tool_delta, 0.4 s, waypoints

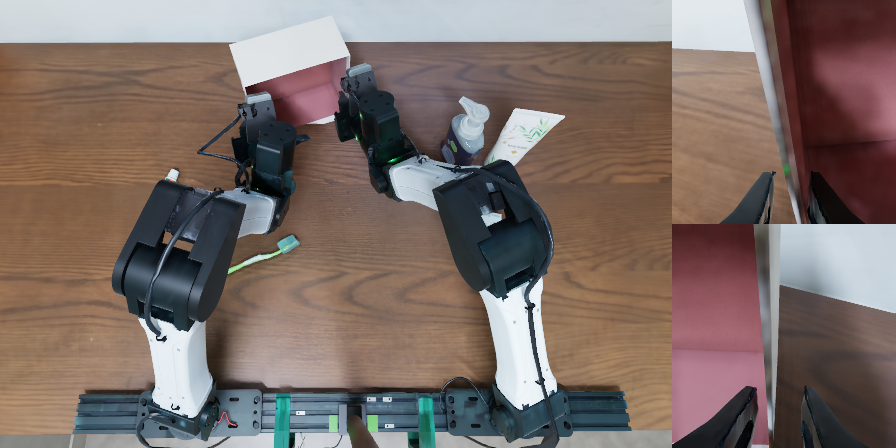R 27 724 518, -31 35 89, 94 -3 34, 20. L -158 714 453, -36 32 88, 93 12 33, 18. Camera 788, 0 95 32, 100 0 0

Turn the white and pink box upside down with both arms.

R545501484503471500501 L548505483495470488502
